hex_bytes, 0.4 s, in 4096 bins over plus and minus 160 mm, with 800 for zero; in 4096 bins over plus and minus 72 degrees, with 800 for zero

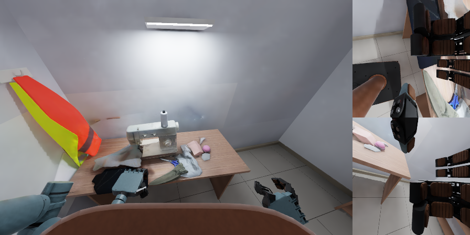R 423 532 217, 0 60 80, -100 -3 2, 70, tips -75 -65 114, -91 -147 119, -68 -160 116, -14 -82 62, 5 -92 53. L -187 609 239, 4 98 -17, -32 18 93, 70, tips -74 69 111, -87 150 115, -64 163 113, -12 82 61, 8 92 54. Base. Camera 711, 0 55 84, 100 1 0

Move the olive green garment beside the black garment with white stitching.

8008008008008008007FB8008008008008008008008008008008008008008008008008008008008008008188008008008008008008008008008008008008008008008FE7EF7EB
